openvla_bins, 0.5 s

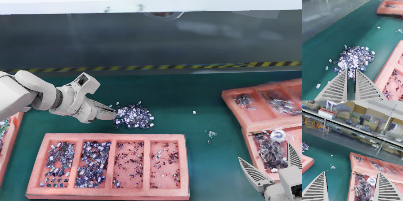R 303 144 708, -2 -45 89, 94 -32 -14, 119. L -137 45 922, 50 21 84, 63 58 -52, 17. Camera 796, -1 -66 -75

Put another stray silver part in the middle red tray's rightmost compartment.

128 128 128 128 128 128 252 101 123 157 128 134 134 39
